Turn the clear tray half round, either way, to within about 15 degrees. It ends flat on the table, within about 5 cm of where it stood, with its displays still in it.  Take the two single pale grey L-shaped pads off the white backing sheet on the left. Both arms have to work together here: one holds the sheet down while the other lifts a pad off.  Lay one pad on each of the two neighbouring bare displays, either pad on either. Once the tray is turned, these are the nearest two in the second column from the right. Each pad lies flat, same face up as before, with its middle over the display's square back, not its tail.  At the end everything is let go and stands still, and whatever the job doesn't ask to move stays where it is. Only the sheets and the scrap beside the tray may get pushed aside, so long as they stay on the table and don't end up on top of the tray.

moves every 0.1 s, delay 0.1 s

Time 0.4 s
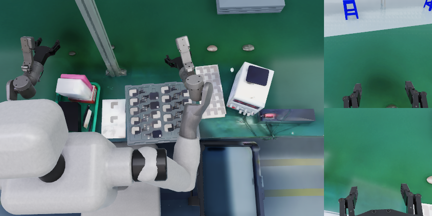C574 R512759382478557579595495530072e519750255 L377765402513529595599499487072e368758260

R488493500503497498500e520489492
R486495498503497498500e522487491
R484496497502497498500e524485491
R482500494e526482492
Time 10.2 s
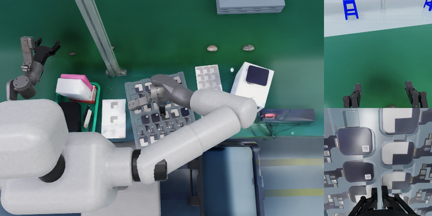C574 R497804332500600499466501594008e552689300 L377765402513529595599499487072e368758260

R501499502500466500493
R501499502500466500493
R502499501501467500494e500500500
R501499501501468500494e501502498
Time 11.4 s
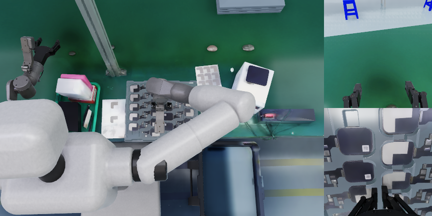C574 R497805334500600501400500494008e550688303 L377765402513529595599499487072e368758260

R501510498499496500494
R501507499
R501506499e500508498
R500507499e500508498
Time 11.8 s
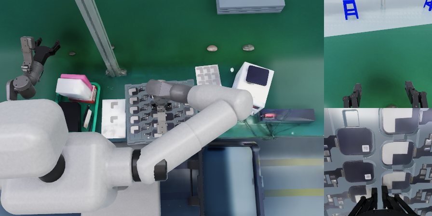C574 R497809333500600500400500490008e549689304 L377765402513529595599499487072e368758260

R500505499
R500503500
R499503501
R500502501
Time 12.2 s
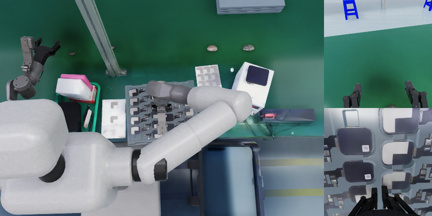C574 R497810333500600500400500491008e549691304 L377765402513529595599499487072e368758260

R500501501
R500500501500499500514
R500499500
R500497500501500500506
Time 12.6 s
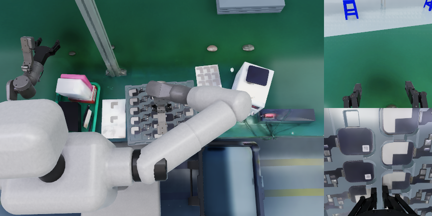C574 R497810333500600500401500490017e549691304 L377765402513529595599499487072e368758260

R500497500
hold
hold
hold
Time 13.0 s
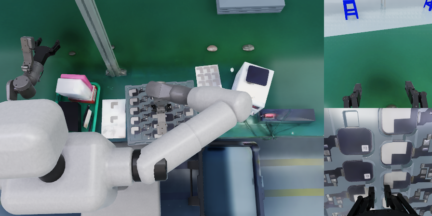C574 R497810333500600500400500490017e549691304 L377765402513529595599499487072e367758259

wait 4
R501495500 L503500494499503501500
R501490500 L507500489498505502500
R498487501500504500506 L514501475496512505482
R496486501500509500506 L522501462495518506482
R491483503500515500512 L526501449493522509470
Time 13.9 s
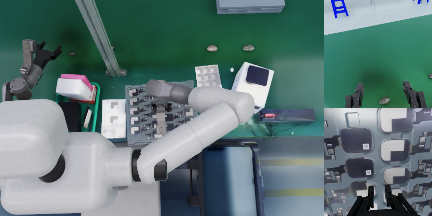C574 R497806333501600500400501495020e550689303 L381765395524533591597502474061e361757256

R487480503500520500509 L532502441491526511479
R479482506501523501506 L533503437491528511469
R474486507501525501500 L532506436492528511478
R467493507500526500500 L531510435492527511472
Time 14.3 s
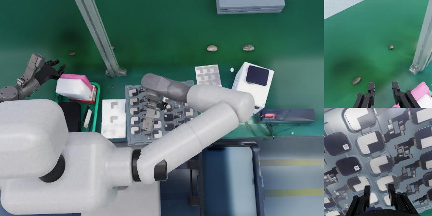C574 R490798335501600500405501532031e548689305 L396766367552551569575510435019e342748247

R463499506500526500500 L530513435491526510482
R461502507500526501500 L528517435492522509493
R461503507500526501500 L525520436494518508500
R459503509500526500500 L525524434494517506500
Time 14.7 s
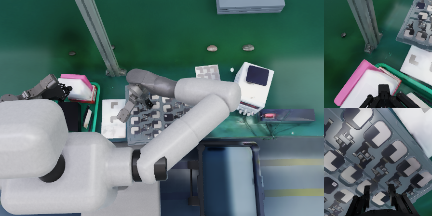C574 R475798338501600500426500568031e540694313 L408773341563565544549510414000e329738243

R456503509500526500500 L524527435494517505500
R454504510500526501500 L527533438494517506500
R452504509500526501500 L531536442494516506500
R458509507499525501500 L538539455494516505500
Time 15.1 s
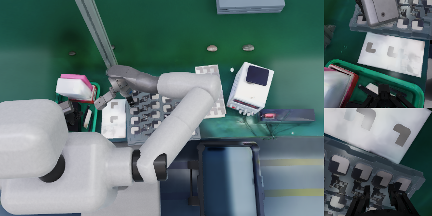C574 R457799342502600500460500591031e528703321 L419786317564573523527507404000e327735242

R463513505499522501500 L541542467494516505500
R473516502500519500500e476524503 L539539481495512504500
R477517500500516501500 L536535489496510503500
R485517499499512501500 L527530495498507502500
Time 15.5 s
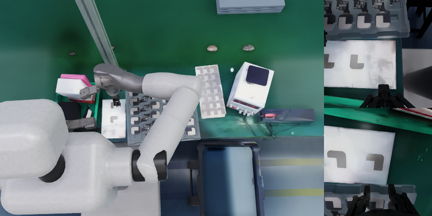C574 R445804344501600501488499599031e518712323 L435802307562578506508501400000e333743250

R489516497499509501500 L520525498499504501500
R494512498499505500500 L512518499
R497509498 L507511500
R499504499 L502505501
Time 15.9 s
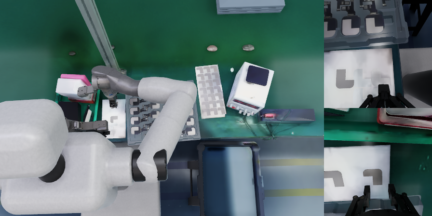C574 R443809343501600500496501600031e515718321 L440810307561579503505500400000e338747254

R499502499 L501502500
hold
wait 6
R500501499 L500502501
R500502499 L500503500500501500500
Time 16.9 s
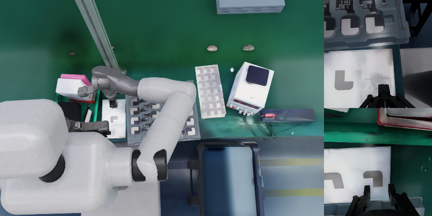C574 R443810343501600499496501600031e514718321 L440810307561579503505500400000e339748254

R499503499 L499504500
R499503500 L499504500
L500505499
L500505499
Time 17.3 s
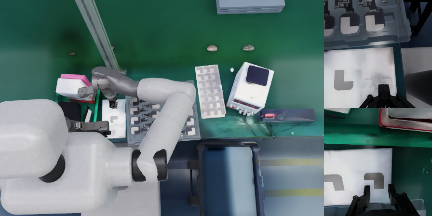C574 R442811343501600499496501600031e514719321 L440812307561579502504500400000e339748254

L500504499
L500504499
L500505499
L500500500
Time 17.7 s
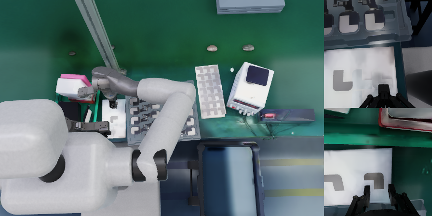C574 R442811343501600499496501600031e514719321 L440813307562579503504500400000e339748254

hold
hold
hold
L499501500
L499502500
L499502499
L499502499
L499502500
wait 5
R501502500
R501504500501501500500
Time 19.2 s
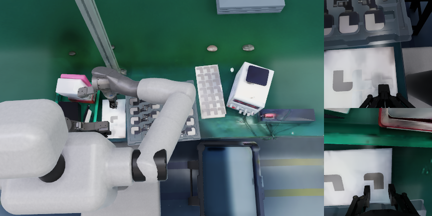C574 R442811343500600499496501600031e514719321 L440813307562579502504500400000e340748254

R501504500
R501503498
R501503500
R501503500
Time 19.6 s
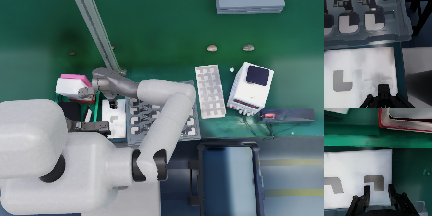C574 R443812343500600500496500600031e514720320 L440813307562579502504500400000e340748254

R501503500
R500503499
R500503500
R500500500
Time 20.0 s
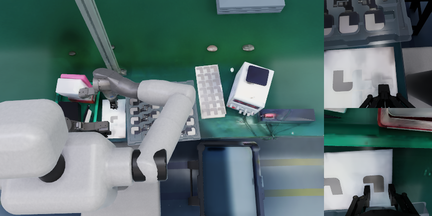C574 R443813343500600500497500600031e514721320 L440813307562579502504500400000e340748254

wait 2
R501499500
R501498499
R501498499
R501499500500500500493
R501501501500500500493
R501501500500500500490
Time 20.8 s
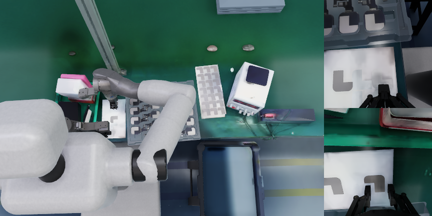C574 R443813343500600500496500600025e514721320 L440813307562579502504500400000e340748254

R501502500500501500493
R501502500500501500488
R501501499500500500491
R501500500500500500495
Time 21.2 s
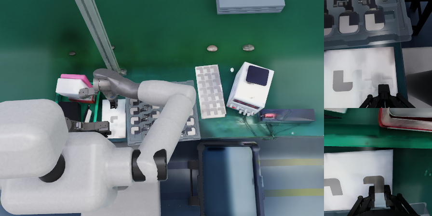C574 R443813343500600500497500600016e514721320 L440813307562579502504500400000e340748254

R501500500500500499495
R501501500500500499495
R501501500500500500505
hold
hold
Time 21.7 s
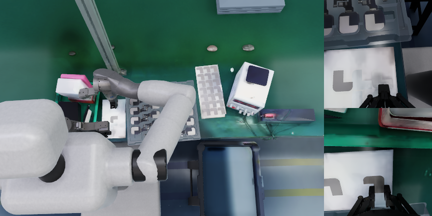C574 R443813343500600500496500600016e514721320 L441813307562579502504500400000e340748254

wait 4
R500497500
R500494500
R500491500 L499502499
R499490500 L499502499
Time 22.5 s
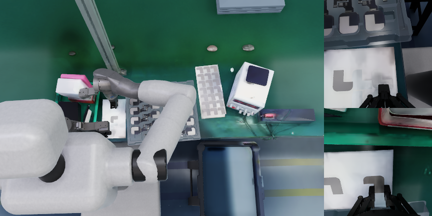C574 R443812343500600500497500600016e515720320 L441813307562579502504500400000e340748254

R499489501 L499502499
R499489501 L499502499
R499488501 L499502500
R499486502 L499502500
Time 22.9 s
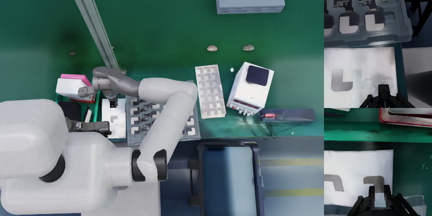C574 R443808342500600499497501600016e516715322 L441813307562579503504500400000e340748254

R504479502 L499502499
R508473502504498500500 L499501499
R529478498506498500500 L499502499
R547485491506497499500 L498502499
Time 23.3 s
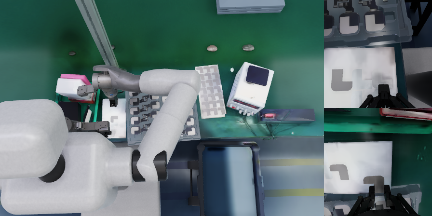C574 R448800342500600504496496600016e522703324 L441813307562579503504500400000e340748254

R557494484504498500500e549474477 L498501499
R558497482504498501500e548471471 L499501499
R562498483505498500500 L499502499
R562499482505499500500 L498502499
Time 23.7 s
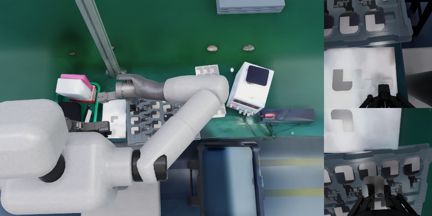C574 R473799336499599511493489599016e541694312 L441813307562579503504500400000e340748254

R560500482504499500500 L498501499
R557500482504499500500 L499501499
R549503484503500500500 L499501499
R542506486502500501500 L498501499
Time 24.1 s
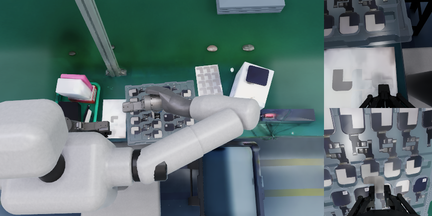C574 R497800330499598517491483598016e555687294 L441813307562579503504500400000e340748254

R530511491502499501500 L498501499
R521515493502500500500 L499501499
R510514496e503509489 L499501499
R503511496e501510494 L498501499
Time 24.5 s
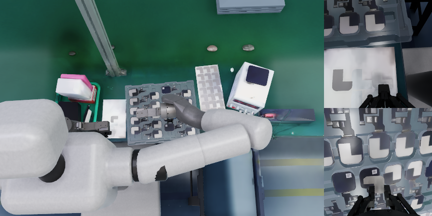C574 R506804328499598521490479597016e559686284 L441813307562579503504500400000e340748254

R498506497 L498501499
R498502499 L499501499
R498500501 L499501499
R498500501 L498501499
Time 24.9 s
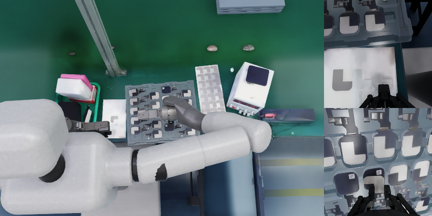C574 R507806327499598520491480598016e560688283 L441813307562579503504500400000e340748254

R497499501 L498501499
R497499501 L499501499
L499501499
L498501499
L498501499
L499501499
L499501499
L498501499
R499503501 L498501499
R499505502 L499501499
R500505501 L499501499
R501505500 L498501499
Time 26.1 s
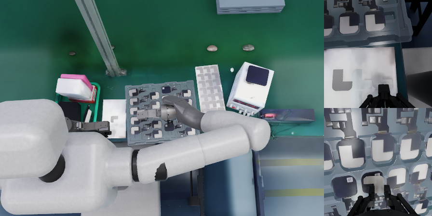C574 R506807328499598520490480597016e559689284 L441813307562579503504500400000e340748254

R501504500 L498501499
R502504499 L499501499
R501504499 L499501499
R501504499 L498501499
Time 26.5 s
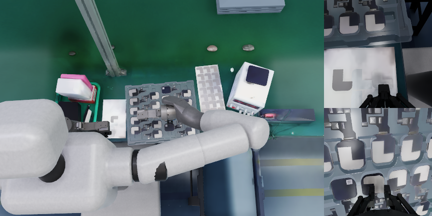C574 R506809328498598520490480597016e559689285 L441813307562579503504500400000e340748254

R501504500 L498501499
R502503500 L499501499
R502503499 L499501499
R501504499 L498501499
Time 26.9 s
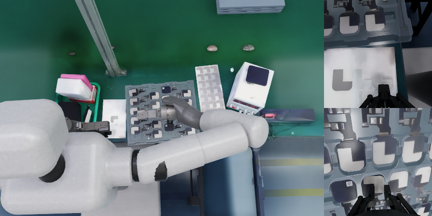C574 R506809328499598520490480597016e558690286 L441813307562579503504500400000e340748254

R500500500 L498501499
L499501499
L499501499
L498501499
R501499499500500500514 L498501499
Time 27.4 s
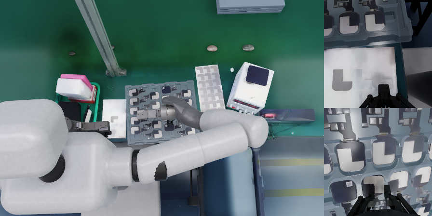C574 R506809328499598520491480598016e558690286 L441813307562579503504500400000e340748254

R501499500500500500505 L499501499
R501499500 L499501499
R501498501 L498501499
R501495501 L498501499
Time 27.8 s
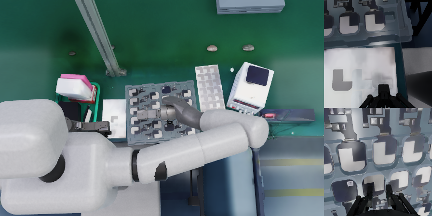C574 R506809327498598520491480598021e559690285 L441813307562579503504500400000e340748254

R501493500 L499501499
R498484500499501500509 L499501499
R495475500498501500509 L498501499
R475476503498501500507 L498501499
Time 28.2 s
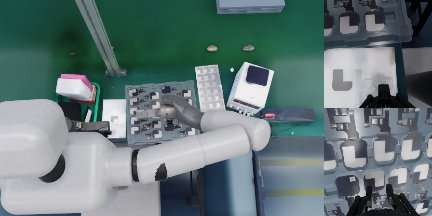C574 R505803326499599517491483598028e558689287 L441813307562579503504500400000e340748254

R456481503497502500500 L499501499
R440490502496500501500 L499501499
R436498501496500500500e470529551 L498501499
R434502499496500500500e463536548 L498501499
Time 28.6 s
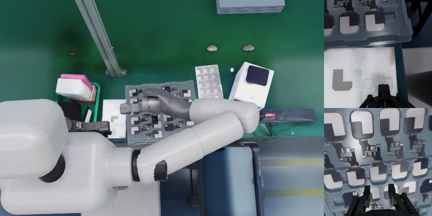C574 R484798327501599512494488599031e550692301 L441813307562579503504500400000e340748254

R432504497495501501500 L499501499
R436504498495501501500 L499501499
R440502504497500499500 L499501499
R452509505498500499500e446501536 L499501499
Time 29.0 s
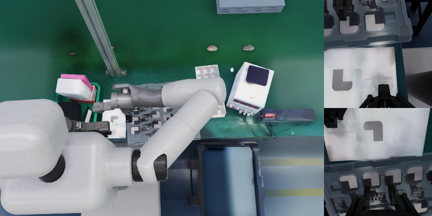C574 R460799324499600504497496600031e533700318 L441813307562579503504500400000e340748254

R460517505499499500500 L498501499
R475522501498501499500 L499501499
R483523498497501500500 L499501499
R492517499e481496508 L499501499
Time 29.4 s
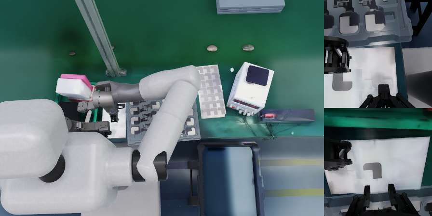C574 R445806326500600501497499600031e516702327 L441813307562579503504500400000e340748254

R499512500e485489509 L499501499
R503505505 L499501499
R503502502 L499501499
L498501499
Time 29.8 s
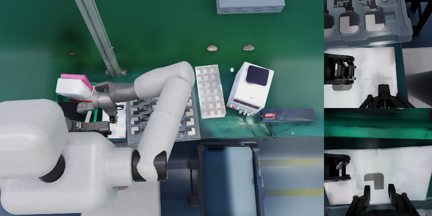C574 R444810325500600500497500600031e511701329 L441813307562579503504500400000e340748254

L499501499
L499501499
L499501499
L499501499
L499501499
R502502501 L499501499
R503505501 L499501499
R503504501e491489505 L499501499
R501503500e488486507 L499501499
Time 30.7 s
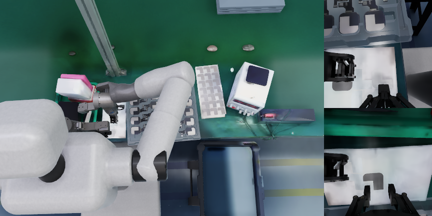C574 R444812324499600499498501600031e511700330 L441813307562579503504500400000e340748254

R501502504 L499501499
R501503502 L499501499
R500503501e491492504 L499501499
R500503500e489490505 L499501499
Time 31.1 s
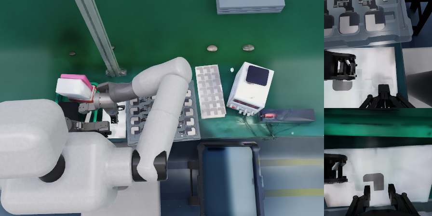C574 R444813325499600499498501600031e508697331 L441813307562579503504500400000e340748254

R501502503 L499501499
R501502502 L499501499
R500503501 L498501499
R500500500 L499501499
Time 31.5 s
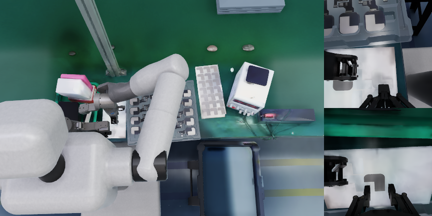C574 R445813325500600500497500600031e506695332 L441813307562579503504500400000e340748254

L499501499
L499501499
L499501499
R500501500500500500493 L498501499
R500502500500500500493 L498501499
R500503500500500500490 L499501499
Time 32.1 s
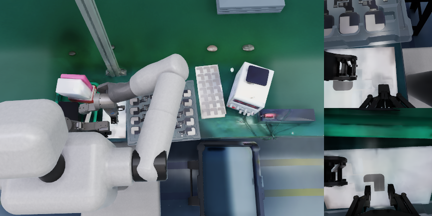C574 R445813326500600500498500600025e506695332 L441813307562579503504500400000e340748254

R500503499499500500493 L499501499
R500503498499500500488e495497502 L498501499
R500503497500500500490e495496502 L499501499
R500502498500500500492 L499501499
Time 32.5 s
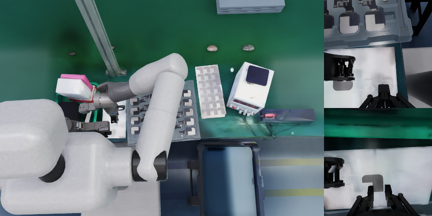C574 R445814326500600500498500600017e505695332 L441813307562579503504500400000e340748254

R500502499500500500494 L498501499
R500502499500500500495 L498501499
R500502499500500500495 L499501499
R500502499500500500495 L499501499
R500501499500500500505 L498501499
L498501499
L499501499
L499501499
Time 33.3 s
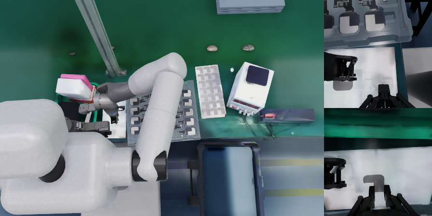C574 R445814325500600500498500600016e504694333 L441813307562579503504500400000e340748254

L498501499
R500499500 L498501499
R500496500 L499501499
R500493499 L499501499
R500491499 L498501499
R500488499 L498501499
R500486500 L499502499
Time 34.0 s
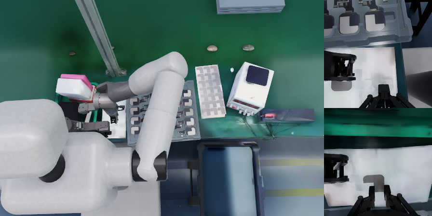C574 R445810325500600500498500600016e506691333 L441813307562579503504500400000e340748254

R503480501501499500500 L499502499
R506473501502499500500e508476499 L498501499
R524475497504498501500e524473494 L499501499
R543480495506497501500 L499501499
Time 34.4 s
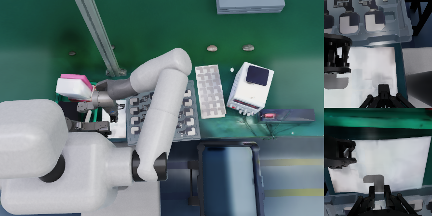C574 R449801325499600503496497600016e512685331 L441813307562579503504500400000e340748254

R559490490505499500500 L499501499
R562497489504499500500 L499501499
R565500487504499499500 L498501499
R565500487504499499500e564498449 L499501499
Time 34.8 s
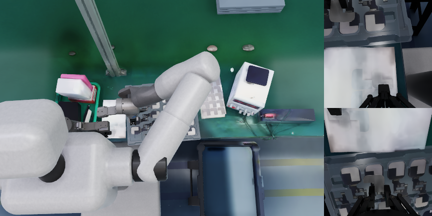C574 R474799322499599511492489599016e532678319 L441813307562579503504500400000e340748254

R563500487503499500500e576515425 L499501499
R561502484502502501500 L499501499
R554505485503502500500e551519407 L499501499
R550509486502502500500e534516414 L499501499
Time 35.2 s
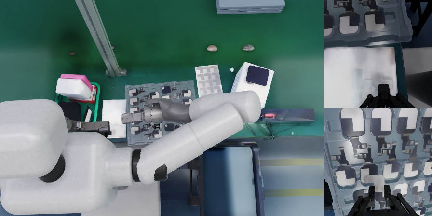C574 R494799320498599517489483598016e553681296 L441813307562579503504500400000e340748254

R536514488501502501500 L499501499
R526517493502502500500 L499501499
R513514496 L499501499
R505511496 L499501499
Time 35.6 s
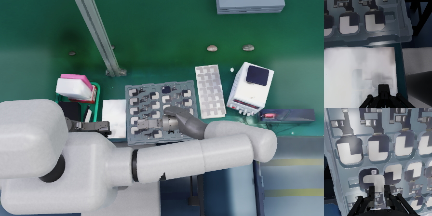C574 R507804317498598521490479597016e561685276 L441813307562579503504500400000e340748254

R500506498 L499501499
R500503499e500504497 L499501499
Re501504495 L499501499
R501501498 L499501499
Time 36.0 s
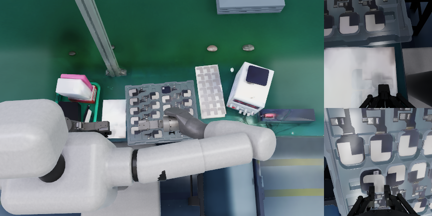C574 R508806316498598520490479597016e561686277 L441813307562579503504500400000e340748254

R501500498 L499501499
R501500500 L499501499
L499501499
L499501499
